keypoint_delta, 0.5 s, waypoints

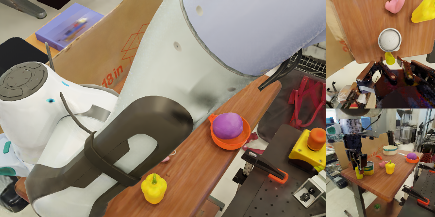R -176 695 333, 0 100 0, 74 0 -67, 54. Camera 743, 0 77 63, 100 0 0

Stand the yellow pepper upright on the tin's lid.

R530436507499500502506499496
